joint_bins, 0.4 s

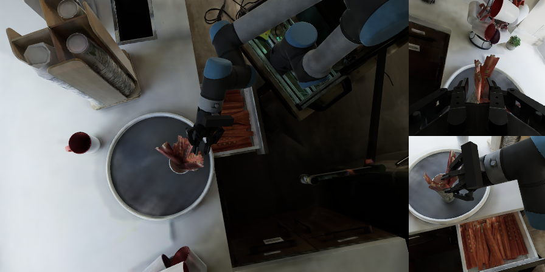R joints -196 -89 118 -157 -46 -73, 601 143 243, 61 55 -57, 79 -46 41, 30. Camera 620 182 1095, -6 -8 -99, -81 59 0

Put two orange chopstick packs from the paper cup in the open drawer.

129 128 128 126 126 131 0
